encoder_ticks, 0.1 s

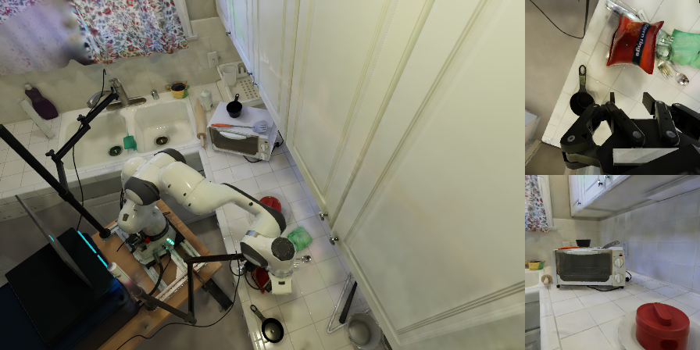R joints -57 17 -17 -101 6 118 11, 193 -606 164, -1 1 -100, 100 6 0, 54. Camera -72 -787 1290, 42 42 -81, 70 -71 0
1399,2241,1852,899,2117,3386,2175,54

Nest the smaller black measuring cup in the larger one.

1365,2285,1844,953,2137,3357,2133,53
